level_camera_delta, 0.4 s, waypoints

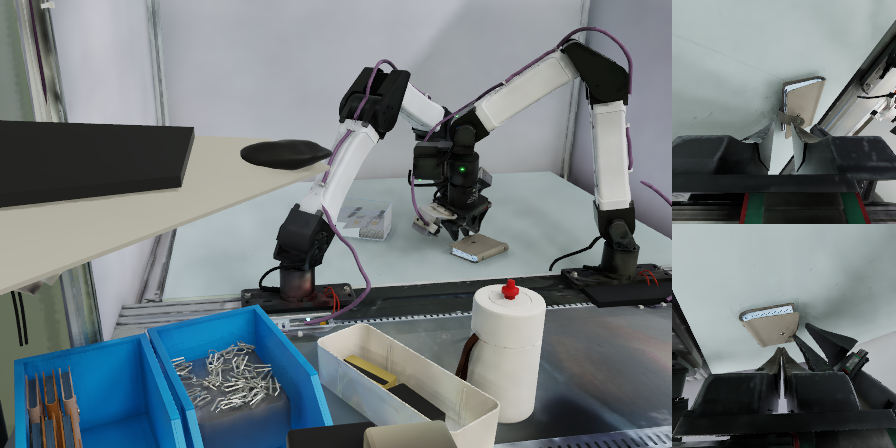R 288 476 1266, 9 95 29, -61 -18 77, 0. L 274 501 1316, 46 85 -26, 58 -51 -63, 25. Camera 534, 0 35 94, 100 0 0

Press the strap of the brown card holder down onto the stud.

R500500502501500499500 L500512495499501501499
